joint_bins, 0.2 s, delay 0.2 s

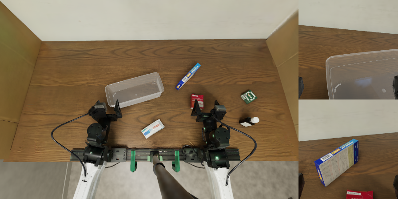R joints 5 0 1 -6 4 6, 245 -246 180, 99 0 -10, -1 -99 -11, 94. L joints -11 11 2 -1 -9 -8, 252 232 165, 98 -1 -18, 1 -99 11, 91. Camera 42 19 838, 32 1 -95, 0 -100 -1

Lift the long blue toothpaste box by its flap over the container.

128 128 128 128 128 128 255 108 163 136 149 120 127 216
